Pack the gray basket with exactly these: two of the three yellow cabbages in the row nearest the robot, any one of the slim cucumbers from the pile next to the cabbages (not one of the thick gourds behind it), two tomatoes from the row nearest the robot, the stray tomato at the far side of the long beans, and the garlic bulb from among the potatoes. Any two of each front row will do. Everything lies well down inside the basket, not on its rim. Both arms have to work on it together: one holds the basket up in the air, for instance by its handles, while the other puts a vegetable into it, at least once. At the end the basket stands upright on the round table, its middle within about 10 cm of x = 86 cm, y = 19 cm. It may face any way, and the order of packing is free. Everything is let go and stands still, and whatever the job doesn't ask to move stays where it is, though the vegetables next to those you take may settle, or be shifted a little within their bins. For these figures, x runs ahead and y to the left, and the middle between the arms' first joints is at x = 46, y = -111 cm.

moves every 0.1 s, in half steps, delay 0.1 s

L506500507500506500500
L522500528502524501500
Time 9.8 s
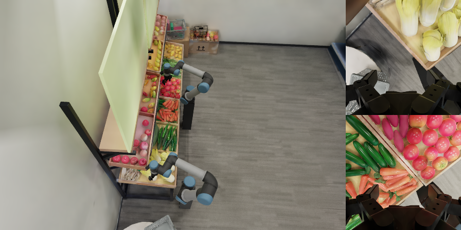C556 R500999726500600501571499571085 L473999427500600499572500569085

L549500556504552502500
L583504586507586503500
L615508607510616502500
L644516617514644504500
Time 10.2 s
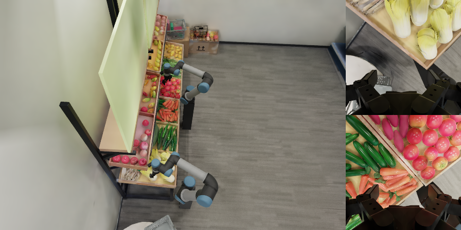C556 R500999726500600501571499571085 L478999433499600501584500555085

L665524613514662504500
L676532601515674505500
L678540582514676507500
L668546561517670506500
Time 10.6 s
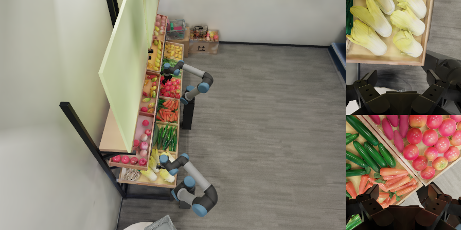C556 R500999726500600501571499571085 L496999447500600508600501494085

L649548541515654505500
L622544527514632504500
L591536514510598502500
L558526508505564503500
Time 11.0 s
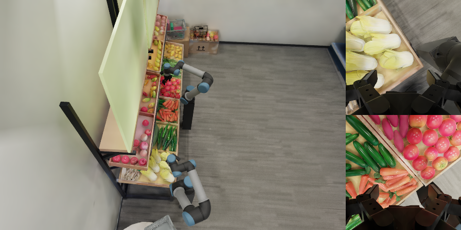C556 R500999726500600501571499571085 L514999454504599513575506434085

L534518503504538502500
L518512500500520500500
L508508497500510500500
L504508497
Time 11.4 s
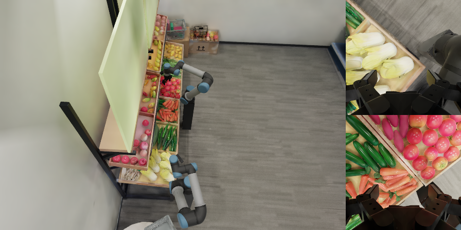C556 R500999726500600501571499571085 L520999455506599515560508420085

L502506496
L502506496
L501504498
hold
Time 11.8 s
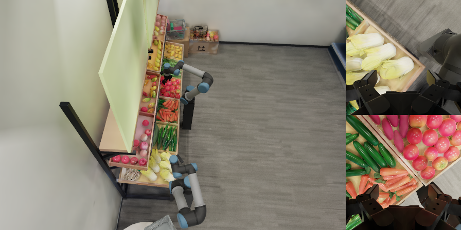C556 R500999726500600501571499571085 L520999454506599514559508419085

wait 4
L497500505499502502500
L494506522496508503500
L488516543491516505500
L479532572485528508500
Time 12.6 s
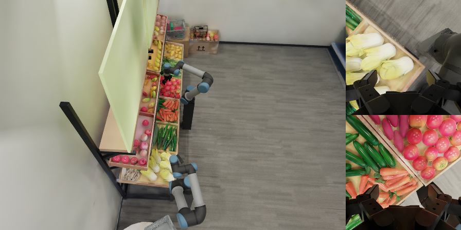C556 R500999726500600501571499571085 L520999455506599514558508419085

L475548599481540511500
L472568624476552513500
L472592644471562515500
L477616657466572517500
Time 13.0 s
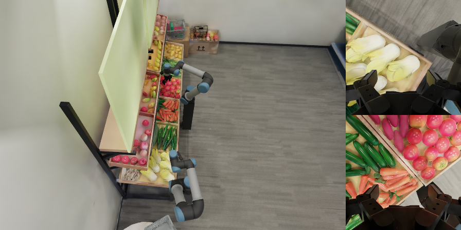C556 R500999726500600501571499571085 L517999466504600506545504411085

L483638662463578518500
L491660659461584517500
L499676652459586516500
L506688638458586513500
